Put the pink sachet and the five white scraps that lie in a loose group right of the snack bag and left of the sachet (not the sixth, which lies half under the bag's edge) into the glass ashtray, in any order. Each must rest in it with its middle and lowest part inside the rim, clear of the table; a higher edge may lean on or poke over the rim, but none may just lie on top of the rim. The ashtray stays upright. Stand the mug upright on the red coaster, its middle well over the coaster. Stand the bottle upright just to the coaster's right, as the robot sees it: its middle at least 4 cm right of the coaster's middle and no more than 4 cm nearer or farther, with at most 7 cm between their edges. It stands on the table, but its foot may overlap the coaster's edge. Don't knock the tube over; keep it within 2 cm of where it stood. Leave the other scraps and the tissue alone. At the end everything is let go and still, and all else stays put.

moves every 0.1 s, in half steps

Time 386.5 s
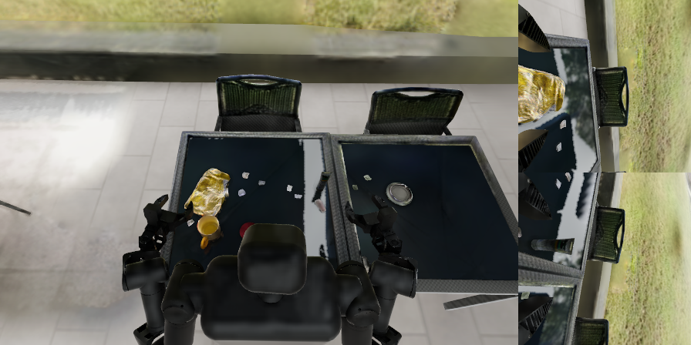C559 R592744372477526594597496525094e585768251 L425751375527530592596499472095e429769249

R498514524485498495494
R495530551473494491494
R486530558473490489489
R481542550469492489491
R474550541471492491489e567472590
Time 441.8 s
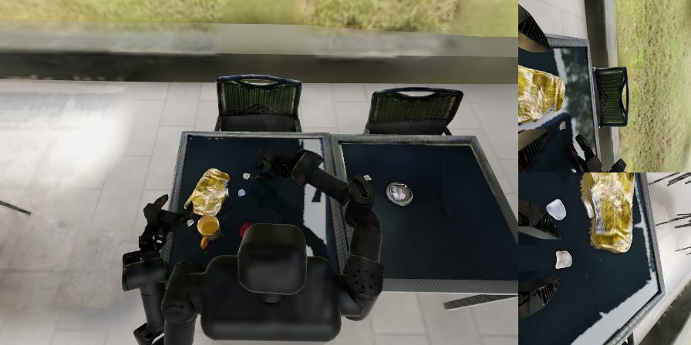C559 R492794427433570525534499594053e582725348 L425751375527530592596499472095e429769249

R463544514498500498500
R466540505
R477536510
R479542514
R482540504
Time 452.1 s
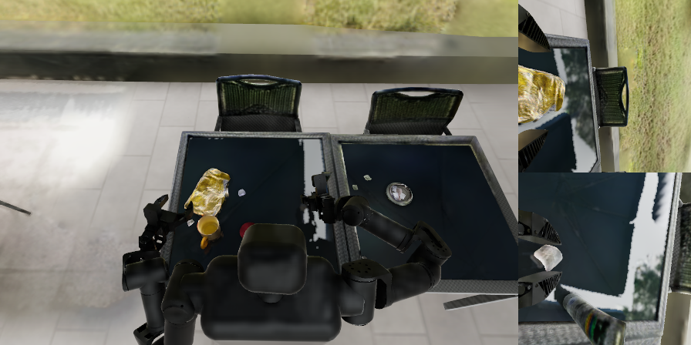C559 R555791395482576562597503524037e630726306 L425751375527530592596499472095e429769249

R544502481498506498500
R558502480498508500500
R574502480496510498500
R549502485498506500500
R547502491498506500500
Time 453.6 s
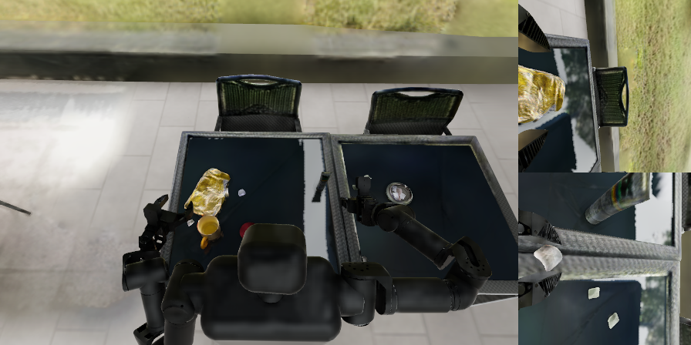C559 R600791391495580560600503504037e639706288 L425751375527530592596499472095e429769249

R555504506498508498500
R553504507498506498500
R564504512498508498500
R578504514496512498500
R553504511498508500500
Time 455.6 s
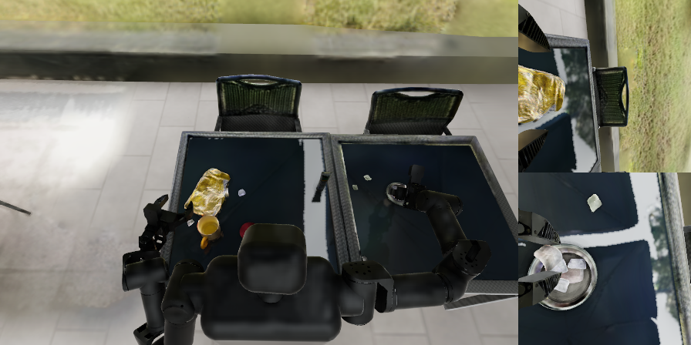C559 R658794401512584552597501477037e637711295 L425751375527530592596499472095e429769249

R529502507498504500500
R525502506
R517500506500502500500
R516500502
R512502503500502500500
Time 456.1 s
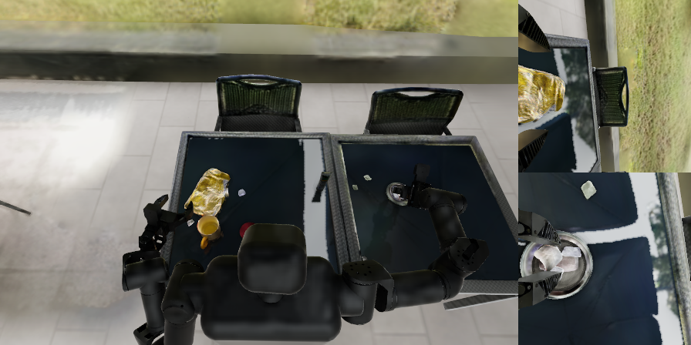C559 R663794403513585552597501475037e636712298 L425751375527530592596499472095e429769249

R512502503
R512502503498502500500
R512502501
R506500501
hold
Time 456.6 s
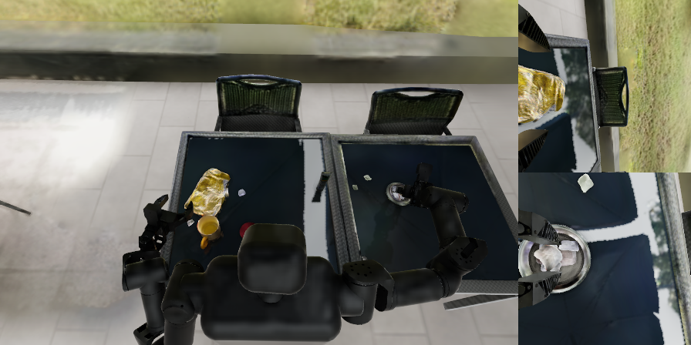C559 R666795403513585551596501474037e636713300 L425751375527530592596499472095e429769249

hold
hold
R520516518
R540528536
R531522527
R517520510
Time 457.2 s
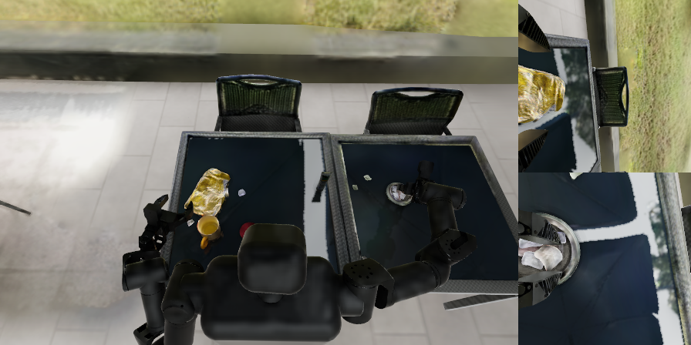C559 R671798408513585551597501474037e632717307 L425751375527530592596499472095e429769249

R510526503
R502520502500502500514
R502508498500502500511
R502504496500500498508
R502504498
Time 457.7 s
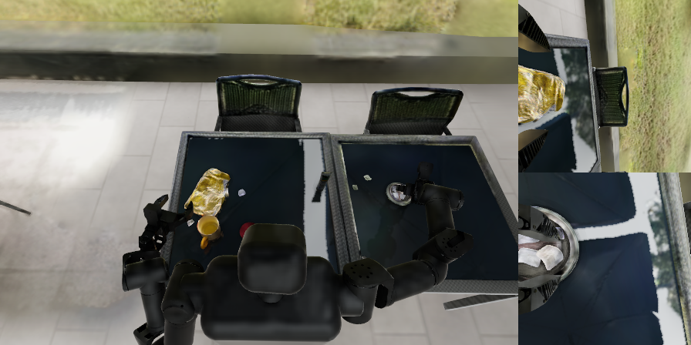C559 R672801409514585552596500473047e632718308 L425751375527530592596499472095e429769249

hold
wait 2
R499460490
R496416480
R498390478
R490394477
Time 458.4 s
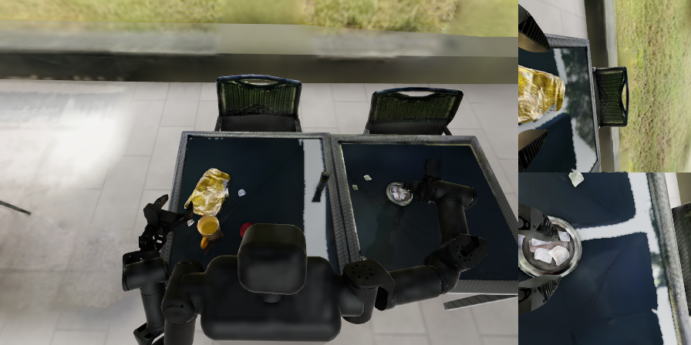C559 R671786404514585551596500473047e635711301 L425751375527530592596499472095e429769249

R487396475500498500505
R489396475502500500505
R492394477504500500505
R493396473
R491394473
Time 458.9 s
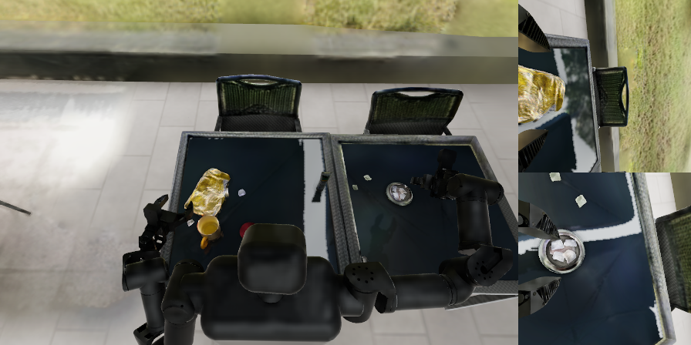C559 R668761395514585550596500473052e638702293 L425751375527530592596499472095e429769249

R491392473
R497434488
R498476502
hold
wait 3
R489504511500498500500e499504508
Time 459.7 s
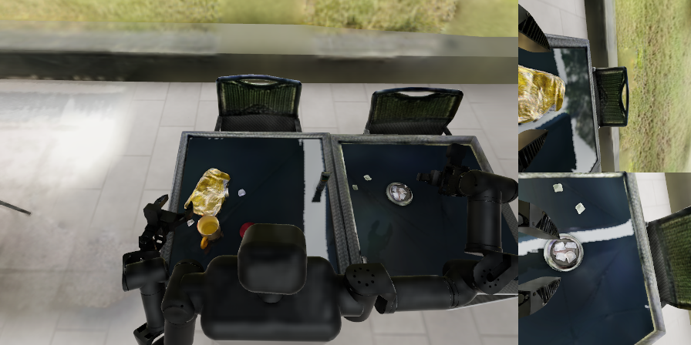C559 R667750393514585551596500473052e638700292 L425751375527530592596499472095e429769249

R458516542502492498500e495512527
R408530586506484497500e489522547
R353544618508478497500e481532568
R302550633510474499500e471538587
R252550632512470501500e458542599
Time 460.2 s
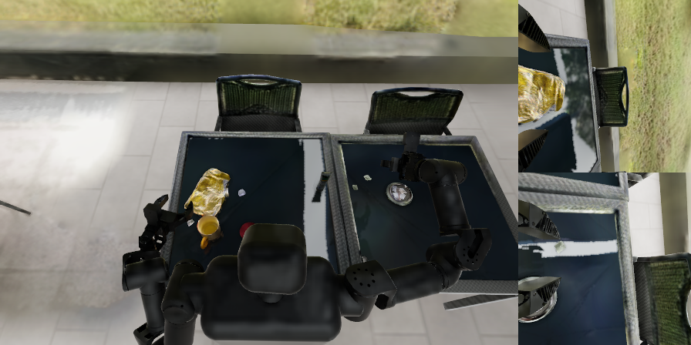C559 R633759420507580559599499489052e633707307 L425751375527530592596499472095e429769249

R210548616512470503500e443544606
R175542584511470505500e427542612
R303524536504482502500e452522565
R298520511502482504500e444520562
R234518495504484504500e416526581
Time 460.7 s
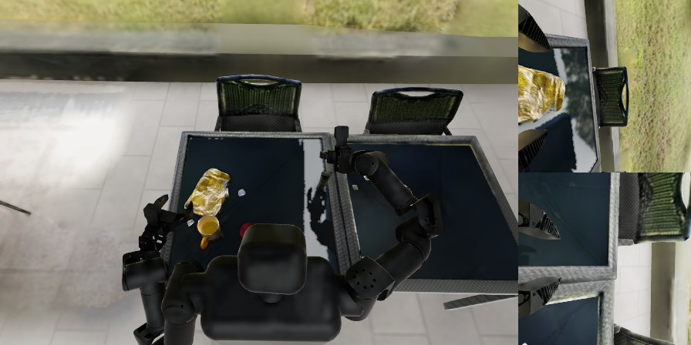C559 R568767435494576565600502506052e619715328 L425751375527530592596499472095e429769249

R277520479499478506500e434520561
R310516453498484502500e435512549
R280514428498490500500e410512560
R311518425494480503500e428512546
R361516422494486497500e435508533
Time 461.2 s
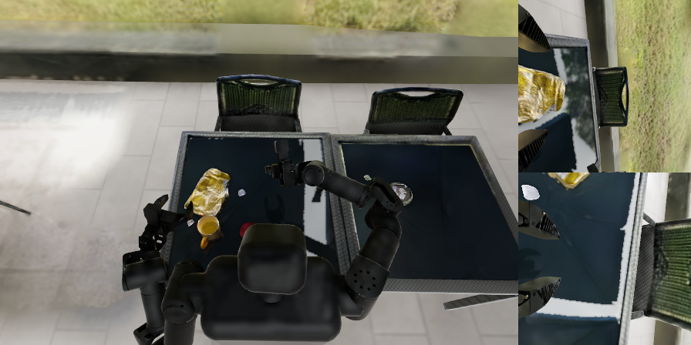C559 R517772421484578561598505519052e598719343 L425751375527530592596499472095e429769249

R351516397493492493500e414506539
R318522356489482495500e399506538
R381520379491488493500e420502524
R425514411495492492500e441498516
R458508446497494494500e465498510
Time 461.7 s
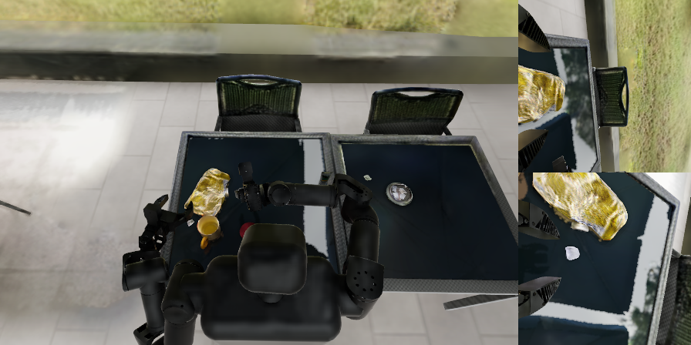C559 R485776393484583554596501528052e580720350 L425751375527530592596499472095e429769249

R486502481e486498503
hold
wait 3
R495526515
R489552529500496500500
R491562527
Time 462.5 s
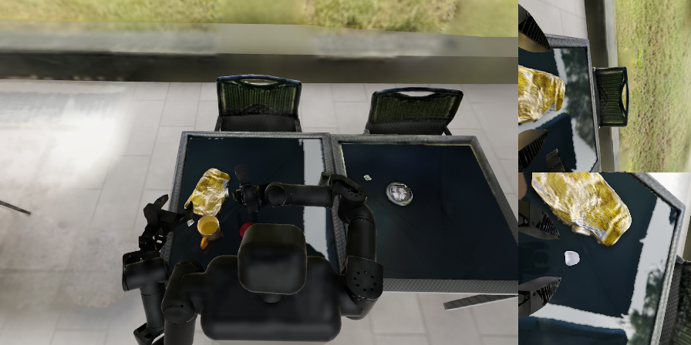C559 R483782396483583554595501530052e576721350 L425751375527530592596499472095e429769249

R493560529500496498500
R489562529e476508500
R493558527498498498500
R496534517
R497526514500498500500
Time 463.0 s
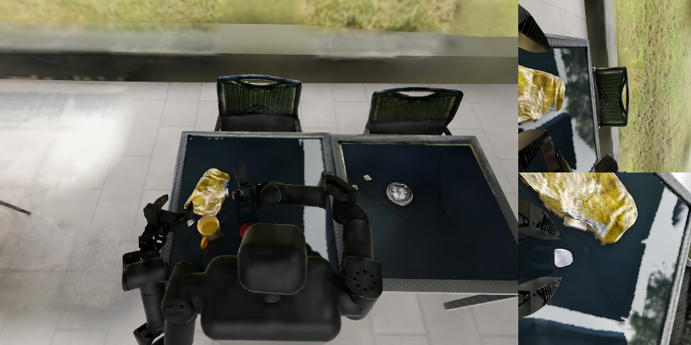C559 R481794402482583553595500533052e572723350 L425751375527530592596499472095e429769249

R493530513
R497532512
R495526509500498500500
R497520506
R498518504
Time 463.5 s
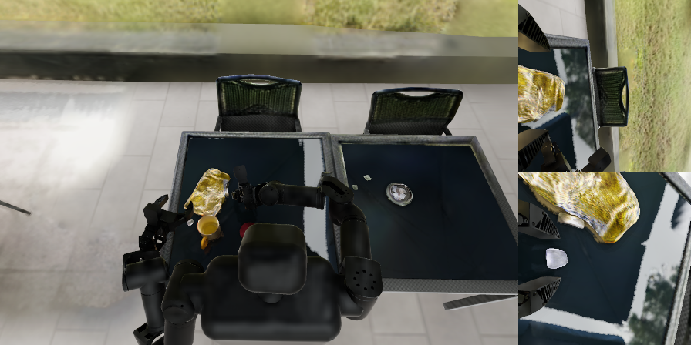C559 R480800405481583553594500534052e569725350 L425751375527530592596499472095e429769249

R496516504
R496516502
R496514502500498498500
R496514504
R498510502e498514496
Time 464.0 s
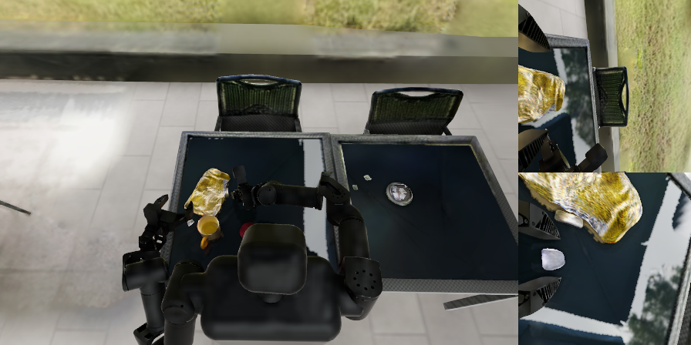C559 R479803407481583553594499535052e567726350 L425751375527530592596499472095e429769249

R500506500e502512496
R498502496
R500500500
hold
R500506502
R502510502
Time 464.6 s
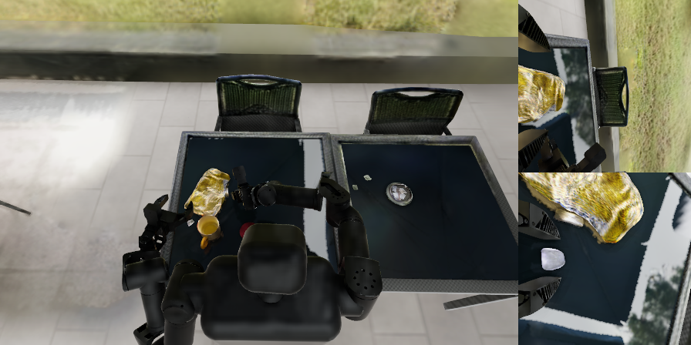C559 R479804407481583553594500535052e567727349 L425751375527530592596499472095e429769249

R502510502
R500512498
R500514498
R500514498
R500514498
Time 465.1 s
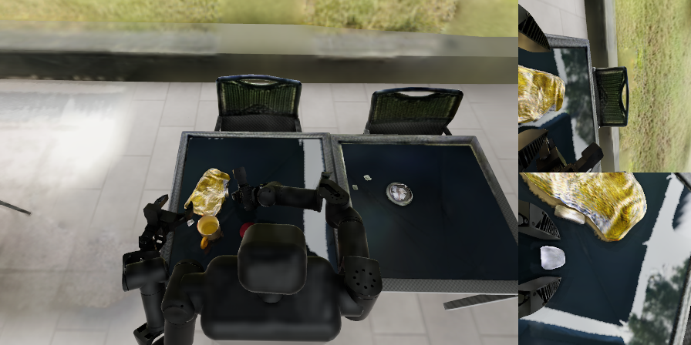C559 R479806407481583553594500534052e567728349 L425751375527530592596499472095e429769249

R498514498
R498516498
R502518496
R503522494
R500500500500500500500
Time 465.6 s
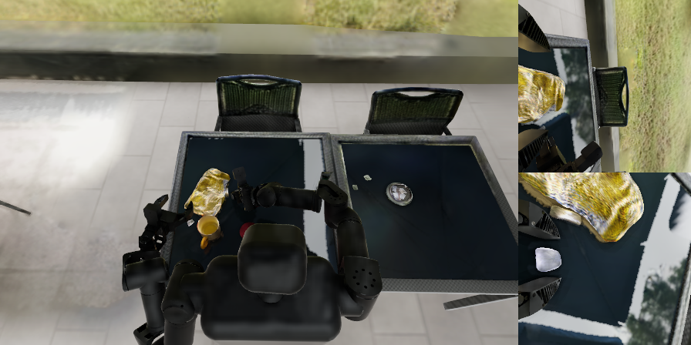C559 R478807408480582554594500534054e566729349 L425751375527530592596499472095e429769249

R500500500
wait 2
R502502498
R502500498
R500500498500500500473
R500500500500500500473
R502502500500500500479
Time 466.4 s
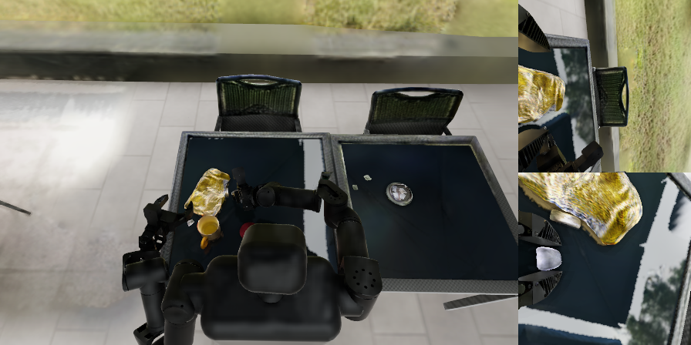C559 R477806408479582554594501535034e566729349 L425751375527530592596499472095e429769249

R506506501500500498491
R508506501500500498494
R508506499500500498495
R508506499500502498495
R508506501500502498505
R506506499
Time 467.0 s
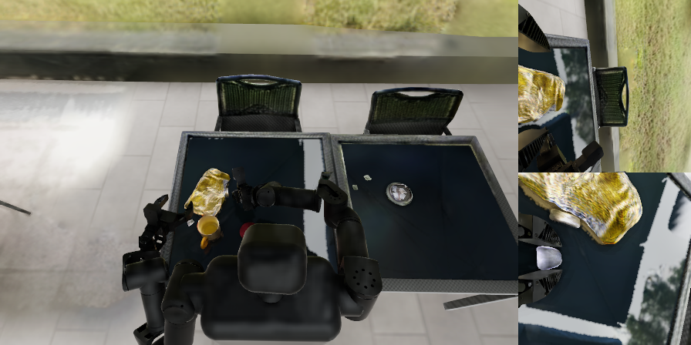C559 R477806408479582554594501535032e566728349 L425751375527530592596499472095e429769249

R506506499
R506506499
R506506499
R506506499
R506506499
R506506499
R506488497
R506470497
R506426483
R505388471
R503376466
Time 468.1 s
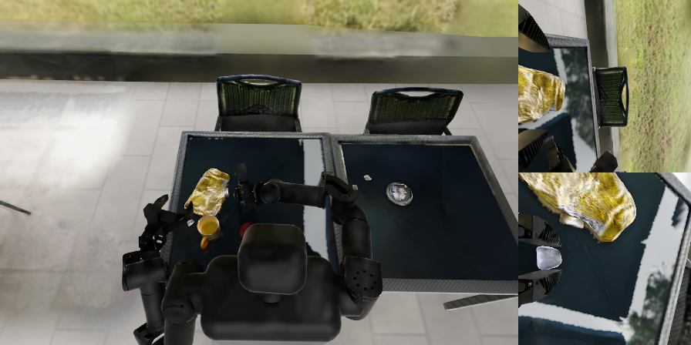C559 R481792403482583553594499533032e572723350 L425751375527530592596499472095e429769249

R502378464
R504378463
R506378465
R506378465
R506378465
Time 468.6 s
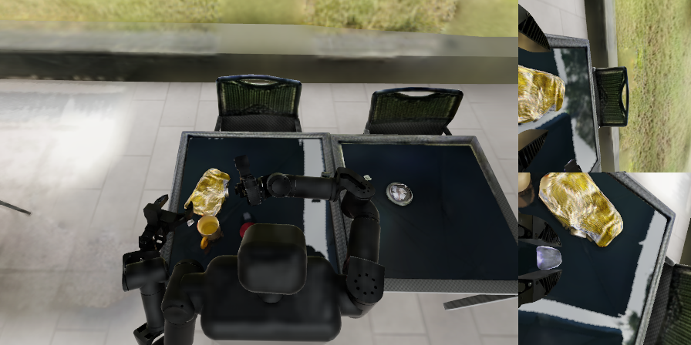C559 R485763393482583552594499534032e579713351 L425751375527530592596499472095e429769249

R500422480e515444505
R496468496e506462503
R500494502
hold
R498494500
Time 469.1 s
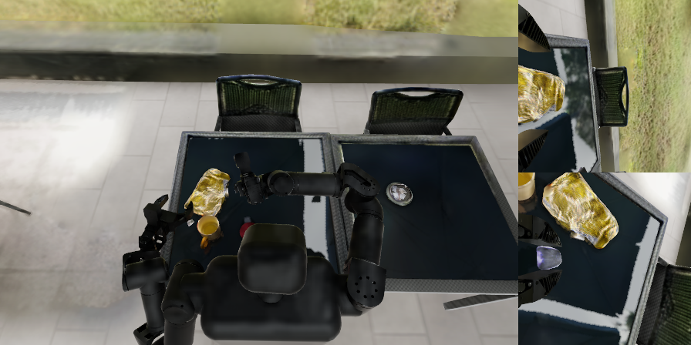C559 R485757392481582553594500534032e581707352 L425751375527530592596499472095e429769249

R498494500
R498496500
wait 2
R511500513e510500497
R545508550500508500500e529498493
R599518600502520500500e555496484
R661528638502528498500e580496474
R725536652500534496500e597496462
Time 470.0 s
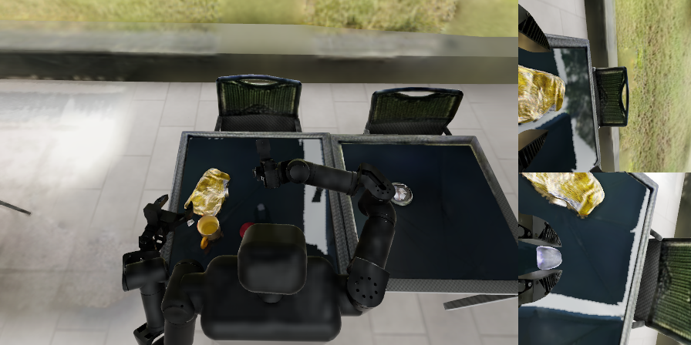C559 R509761413487582556598500522032e593706348 L425751375527530592596499472095e429769249

R782542646498542496500e607494447
R834546617493546495500e610492432
R711528557496528496500e564494457
R728526525494530497500e563494449
R805538495490536501500e581494425
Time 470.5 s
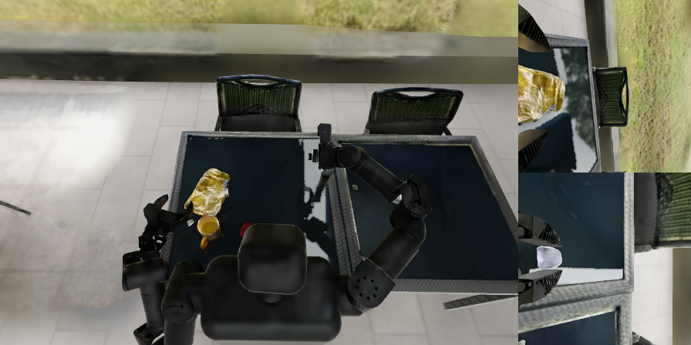C559 R576770433505585553600499492032e615704334 L425751375527530592596499472095e429769249

R755528496494536497500e560496440
R723526457490532499500e546496443
R759532415486534505500e555494424
R722520431492534501500e544496437
R667518419492526503500e533498446
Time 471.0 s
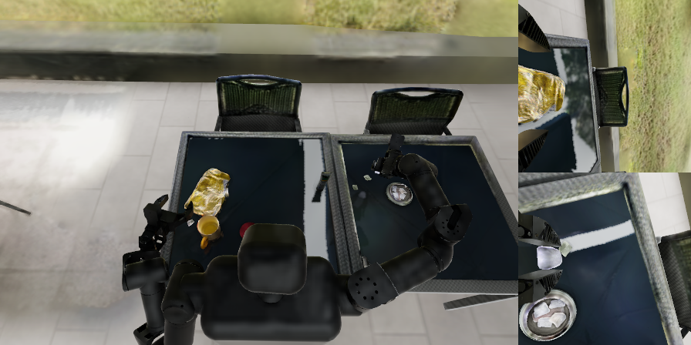C559 R636776419518589542593499464031e630703316 L425751375527530592596499472095e429769249

R664522397491524509500e532496440
R693518380490534505500e531496434
R601512425494520503500e516498462
R530504475498506502500e505500487
R506502495
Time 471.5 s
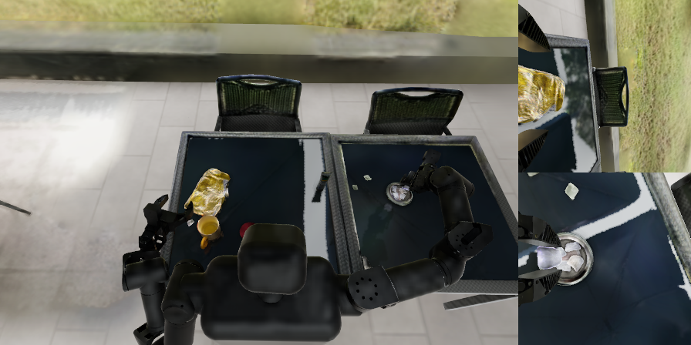C559 R664779401520591535586500449030e634702307 L425751375527530592596499472095e429769249

hold
R500504498
R500504498
hold
hold
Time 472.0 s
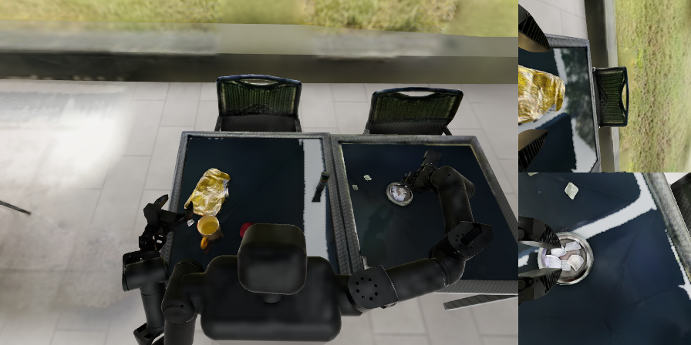C559 R664779401520591535586500449027e634702307 L425751375527530592596499472095e429769249

hold
hold
R502530498498492500514
R504554498496486502507
R505560493492488503500
R506534495494494501500
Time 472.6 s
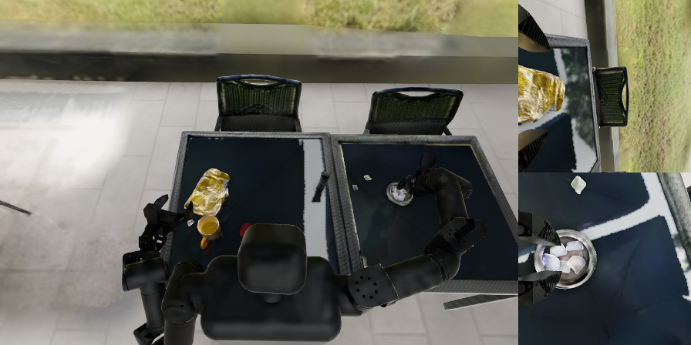C559 R664788401516593534590501456035e633704310 L425751375527530592596499472095e429769249

R504526496496494500507
R506530495498492500507
R506532495496494500505
R504526498496496500500
R502520498498496500500
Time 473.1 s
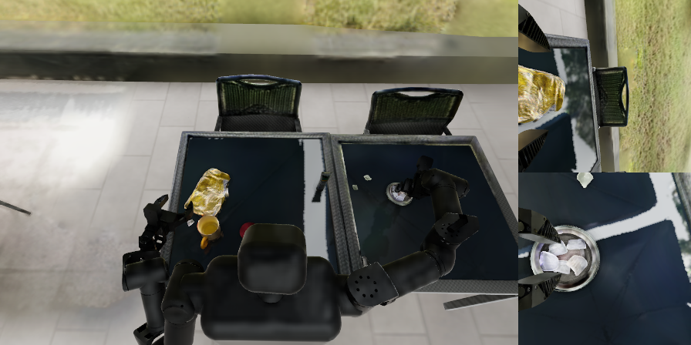C559 R665794401513593533592501462040e631706314 L425751375527530592596499472095e429769249

R504516496
R504514496498498500500
R504514498498496500500
R502514498
R504514498498498500500
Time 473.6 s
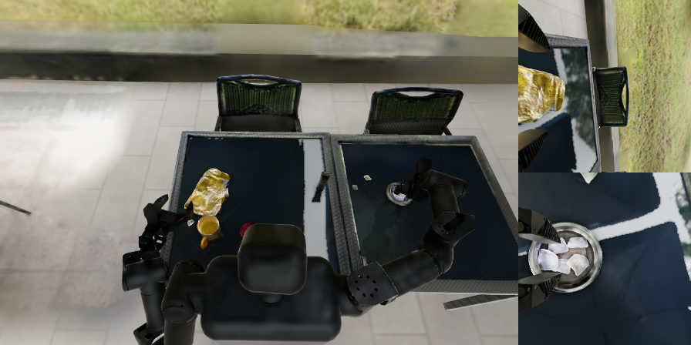C559 R665797401512594533593501464040e630707315 L425751375527530592596499472095e429769249

R502508498
R502504498
hold
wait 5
R500506498
R500512496
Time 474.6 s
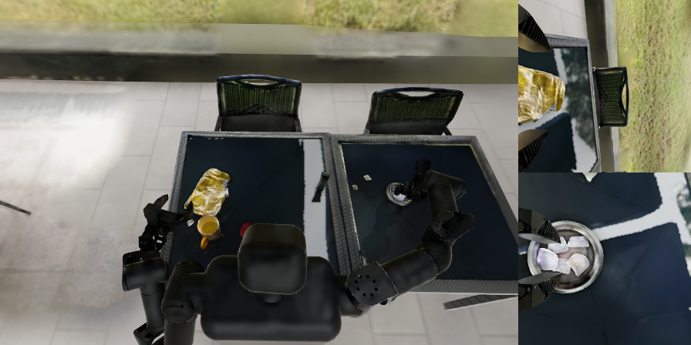C559 R665798401512594532594500465040e630707316 L425751375527530592596499472095e429769249

R498514496
R500512496
R500512498
R498512500
R498512500
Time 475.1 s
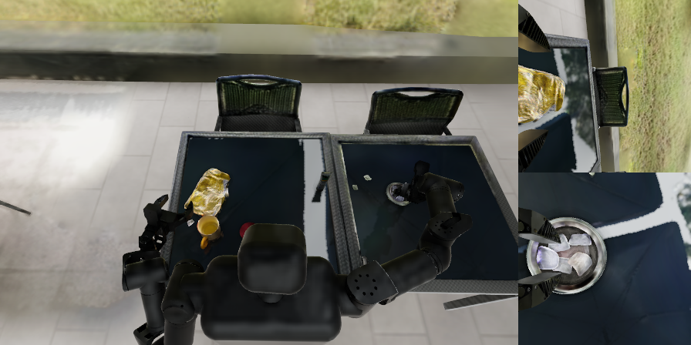C559 R665802400512594532594500465040e630708315 L425751375527530592596499472095e429769249

R498506500500500500484
R498502500500500500484
R498500502500500500487
R498500500500500500495
hold
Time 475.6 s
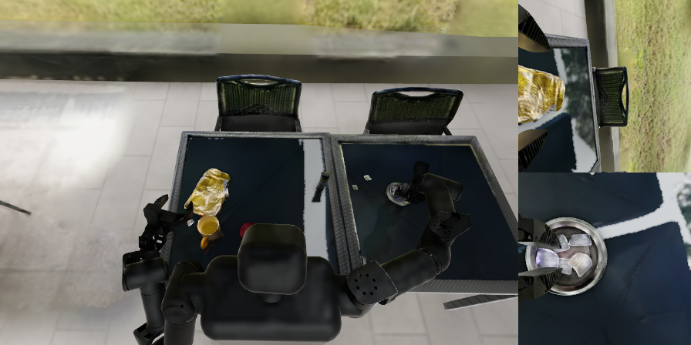C559 R665803400512594532593500464026e629709316 L425751375527530592596499472095e429769249

hold
hold
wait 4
R500500500500500500515
R500498500500500500515
R502498500500500500511
